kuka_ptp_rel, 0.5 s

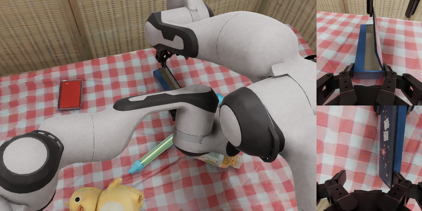R joints 6 50 0 -74 2 125 126, 745 -169 73, 0 2 -100, -24 97 2, 85. L joints 13 88 -72 -104 145 88 -159, 605 -151 25, 80 21 -57, 25 -97 0, 50. Camera 117 31 867, 50 -11 -86, -22 -98 0

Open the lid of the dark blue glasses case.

R: PTP_REL {A1 -0.36, A2 0.01, A3 0.46, A4 0.02, A5 -0.51, A6 -0.03, A7 0.19}
R: GRIP(85.0)
L: GRIP(10.2)
